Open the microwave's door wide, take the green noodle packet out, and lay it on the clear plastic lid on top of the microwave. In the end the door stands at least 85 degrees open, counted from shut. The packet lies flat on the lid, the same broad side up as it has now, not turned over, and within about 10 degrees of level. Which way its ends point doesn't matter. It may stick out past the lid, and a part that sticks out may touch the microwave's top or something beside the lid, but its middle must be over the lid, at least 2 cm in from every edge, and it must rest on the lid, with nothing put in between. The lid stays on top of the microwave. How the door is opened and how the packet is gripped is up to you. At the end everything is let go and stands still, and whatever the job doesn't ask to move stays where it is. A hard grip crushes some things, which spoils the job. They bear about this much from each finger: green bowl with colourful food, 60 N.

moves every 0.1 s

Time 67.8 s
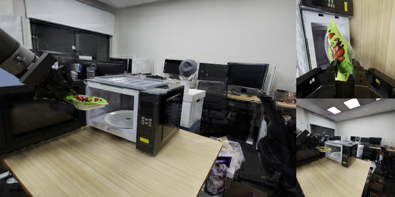C514 R439538382544566561460575447026

R496413482510507491490
R508415496514504488490
R523430518517502485490
R535444534519501484490
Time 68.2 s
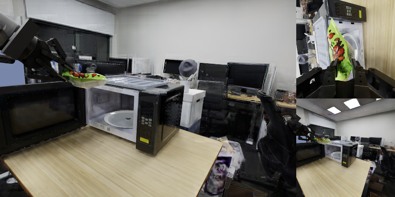C514 R440516379553555564464583458025

R543463550517501485490
R548479561516500487490
R546494567512500491490
R545503570509499493490
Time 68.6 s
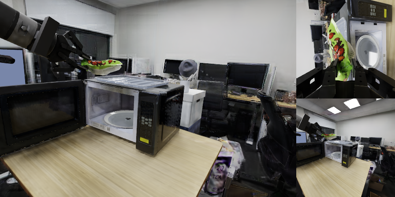C514 R451509391559541570474591469025

R543509571507499495490
R541512570505500497490
R537513565504500498490
R534512560503500498490
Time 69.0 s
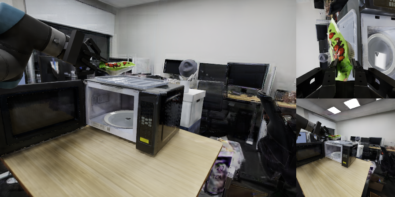C514 R459511405560536572476593473025

R527510548
R521508538
R514505526
R509503516
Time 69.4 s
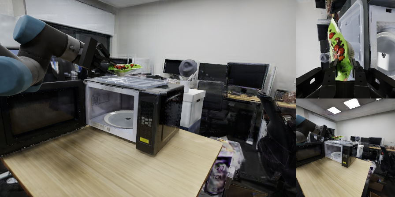C514 R466514417560534572478594474025

R505502510
R503501506
R502500504
R501500503
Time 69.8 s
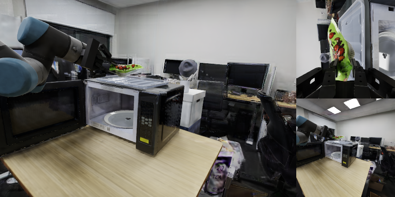C514 R467514418560534572478594474025

R501500502
hold
hold
hold
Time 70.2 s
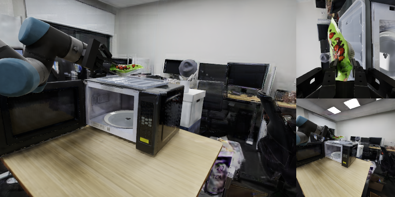C514 R467514419560534573478594474025

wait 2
R500503500
R500505500
R501510501502500499490
R501515501
R500517501
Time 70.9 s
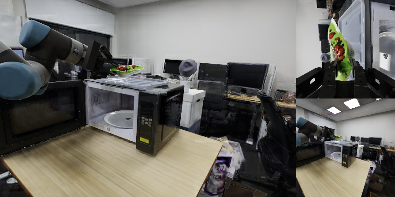C514 R467515419560533573478594475025

R500517501
R499514500
R499512500
R499509500
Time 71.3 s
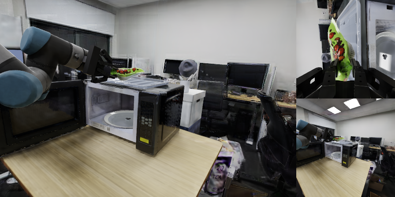C514 R468519419561532573479595476025

R499507500
R498505500
R498504500
R498503500
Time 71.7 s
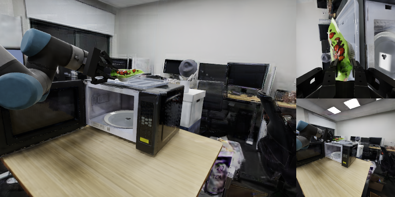C514 R468520419560532573479595476025

R499502500
hold
hold
hold
R500500500500500500514
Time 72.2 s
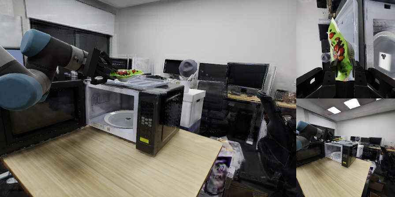C514 R467520419560532573479595476025

R500500499500500500512
R500500499500500500520
R500500499500500500520
R499500499500500500521
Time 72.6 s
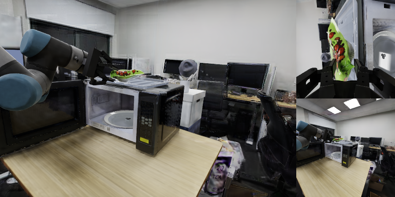C514 R467520419560532573479595476040

R499499498500500500512
R498499496500500500509
R496498494501500500508
R493498489501500500509
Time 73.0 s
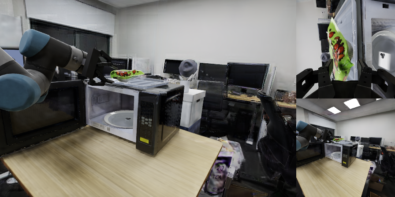C514 R467520419560532573478595476049

R490497485501500499508
R483493477500501499513
R476489470500501499512
R470484462500501499516
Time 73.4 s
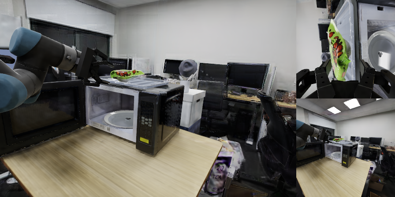C514 R463520414560532573478595477060

R465481456500500499515
R467481459500500500509
R470483463500500500508
R479487474
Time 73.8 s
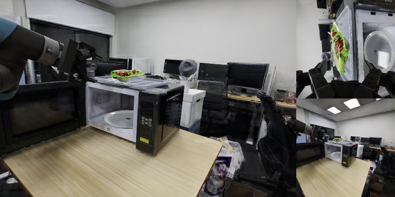C514 R455515404560532573478595476072

R486492483
R493495491
R497497495
R499498497
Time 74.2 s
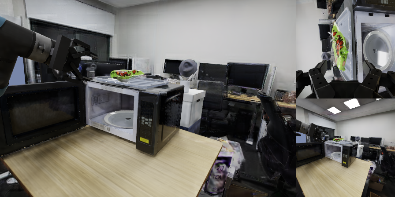C514 R452514401560532573478595476072

R500498498
R500498499
hold
hold
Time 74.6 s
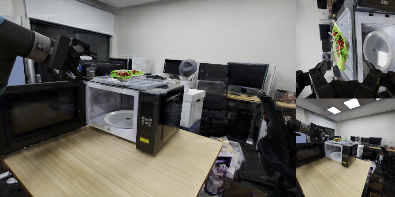C514 R452514401560532573478595477072

hold
hold
hold
hold
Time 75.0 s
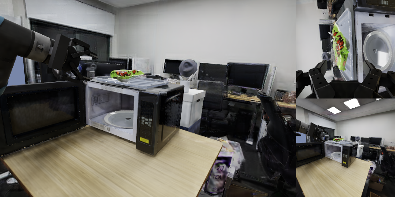C514 R452514401560532573478595477072

hold
hold
hold
hold
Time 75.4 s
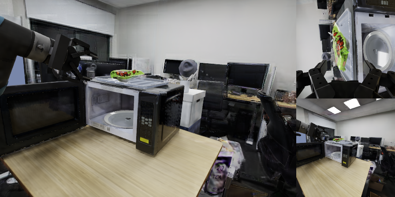C514 R452514401560532573478595477072

hold
hold
hold
hold
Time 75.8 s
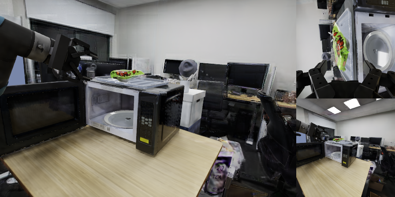C514 R452514401560532573478595477072

done
